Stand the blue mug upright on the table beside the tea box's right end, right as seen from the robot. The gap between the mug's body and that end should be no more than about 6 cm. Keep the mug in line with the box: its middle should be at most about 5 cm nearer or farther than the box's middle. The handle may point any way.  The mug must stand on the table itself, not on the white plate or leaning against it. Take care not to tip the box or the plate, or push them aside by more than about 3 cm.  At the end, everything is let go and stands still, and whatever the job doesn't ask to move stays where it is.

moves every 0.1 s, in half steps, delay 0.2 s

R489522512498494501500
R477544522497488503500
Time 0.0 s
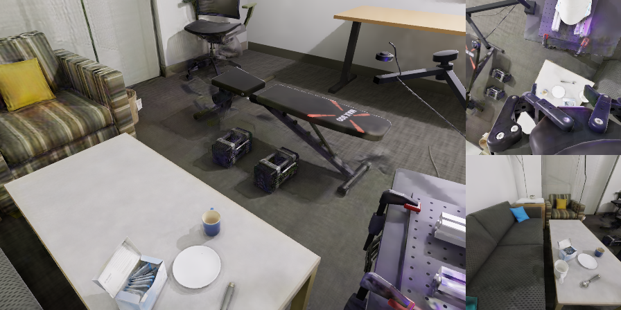C535 R540507352523596515470522407088e637445302

R460576542494480505500
R447600555492474506500
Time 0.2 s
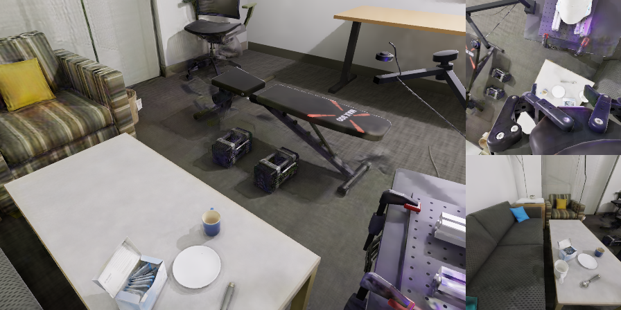C535 R539508352522596515471521407088e637445302

R439622567491468505500
R434636574491464505500
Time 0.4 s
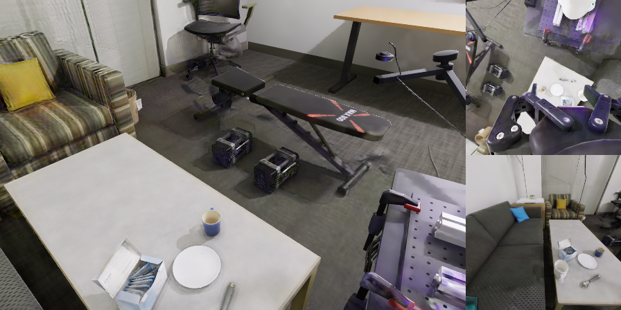C535 R536514354520597515475520405088e635444303

R431644577491462505500
R431646577490460506500
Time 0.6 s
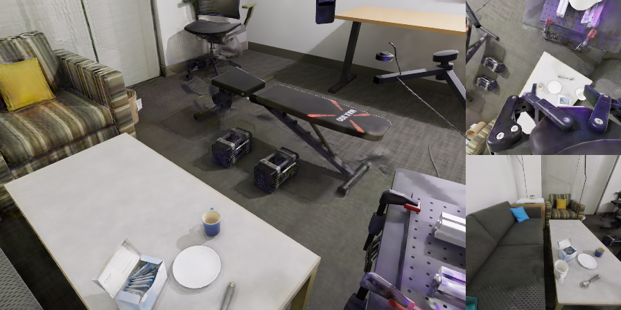C535 R531523359516598514481517403088e632443306

R431648577490460506500
R431648577492460506500
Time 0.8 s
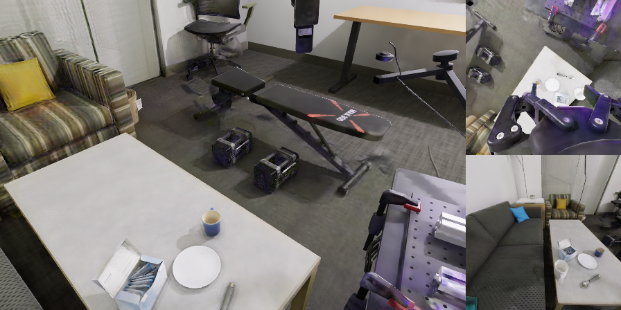C535 R526534365513598513490514401088e626441310

R433648575492460506500
R433650573492460506500
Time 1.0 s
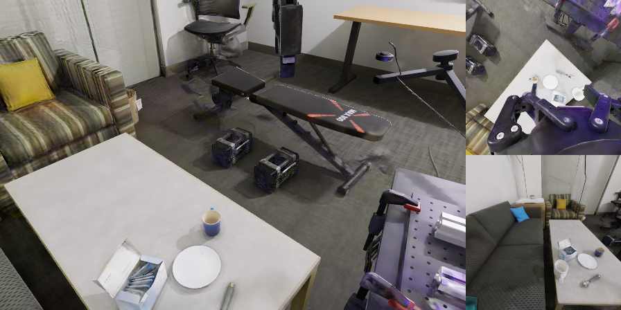C535 R521545370509599511499511401088e619440315

R433652573490460506500
R432654571488460508500
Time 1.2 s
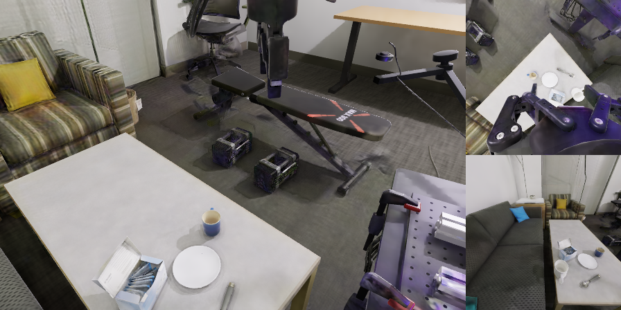C535 R517556375506599510509509401088e610440320

R429654571488462508500
R427656575489462509500
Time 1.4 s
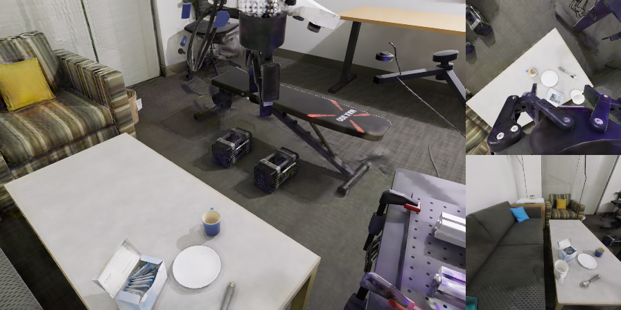C535 R513567380503600508519508402088e601441325

R429660576489462509500
R430662578489462509500
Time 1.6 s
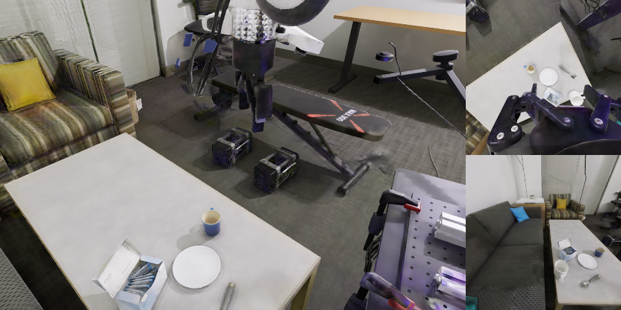C535 R509578384500600505528505404088e591444331

R431666577489462509500
R429668574488462510500
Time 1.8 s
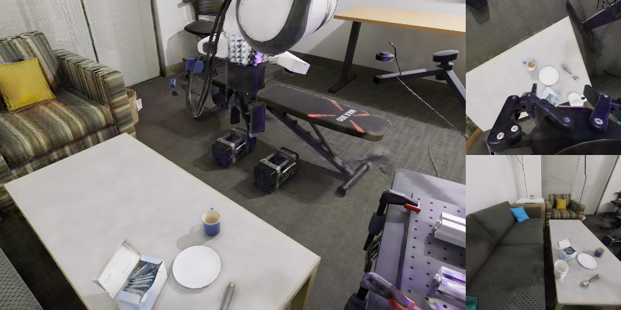C535 R506589389498600503537504407088e581449337

R430670572486462512500
R430670570488462513500
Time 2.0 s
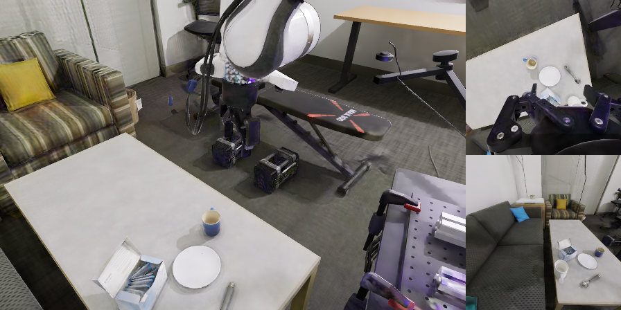C535 R503601394496600500546502411088e573456344

R432672571488464513500
R432674568487464516500
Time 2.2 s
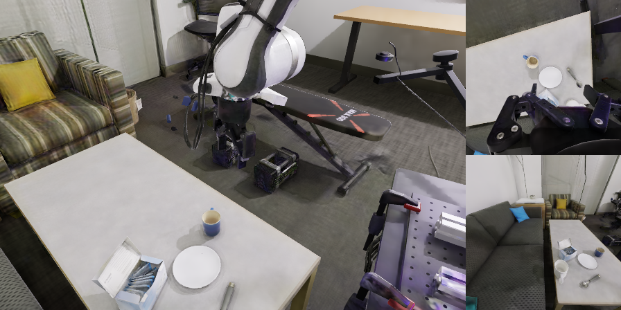C535 R499613398495600497555500417088e567464352

R435672566487464516500
R438668563487466516500
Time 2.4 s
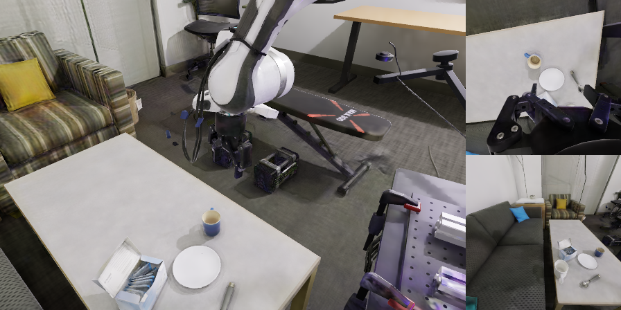C535 R497625402494600493563499422088e563474360

R444654561490470513500
R450640556492472512500
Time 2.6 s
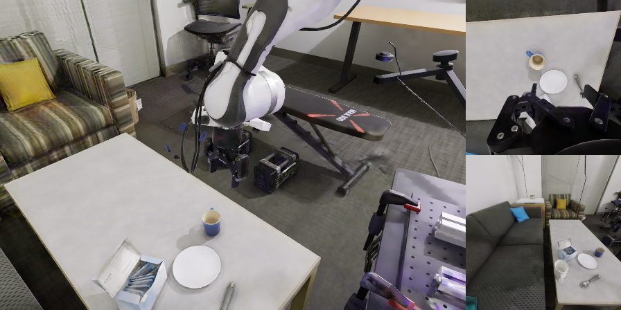C535 R494637406492599489570498428088e560485368

R457616545494480508500
R461594538494488505500
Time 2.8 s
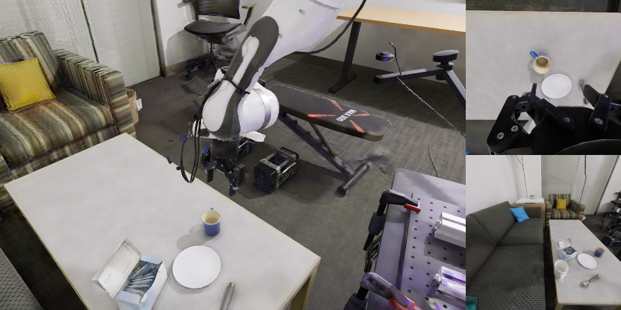C535 R491648409490599487575499433088e559497373

R468568530495494504500
R474550525497496503500
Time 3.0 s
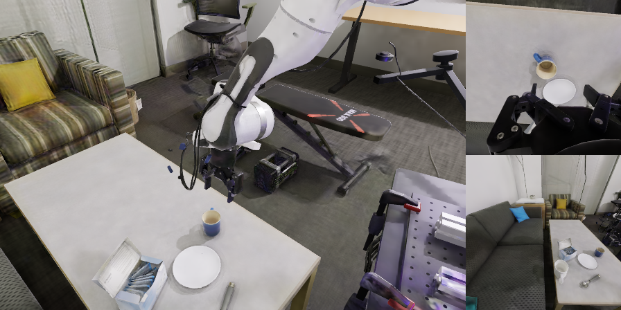C535 R490657412489598485577500437088e559506376

R479530518
R485516513
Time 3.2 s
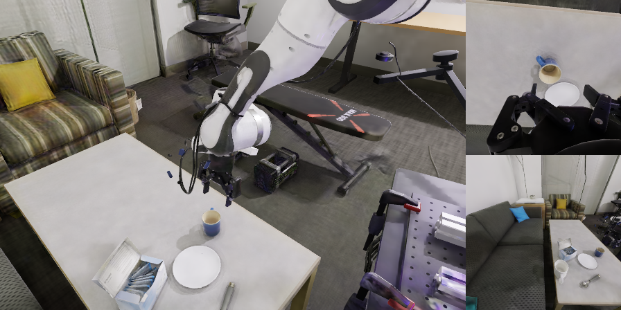C535 R488662414488598485578500437088e558512377

R489506509
R491502505497494500500
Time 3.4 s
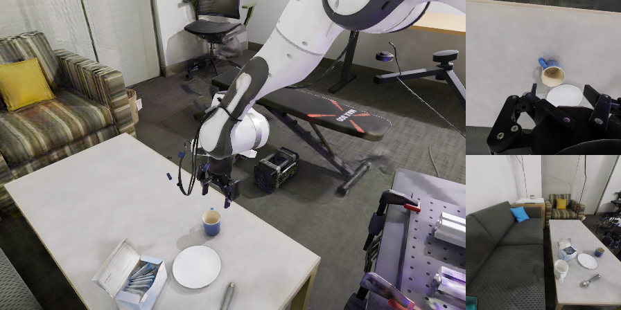C535 R487665415487598485578500437088e558515377

R493500504497494500500
R493500504
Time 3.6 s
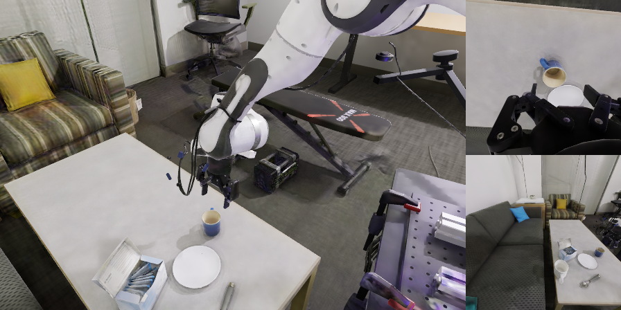C535 R487665415487598485578501437088e558516377

R495502504
R498502504
